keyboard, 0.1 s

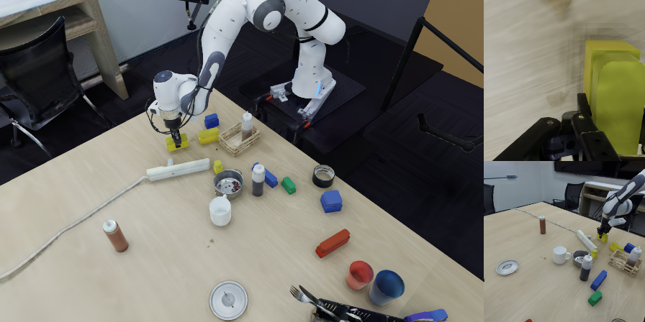R -284 1077 1028, 1 100 -1, 36 -2 -93, 32. Camera 1122, 0 76 65, 100 0 0

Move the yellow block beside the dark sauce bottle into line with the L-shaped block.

> x32
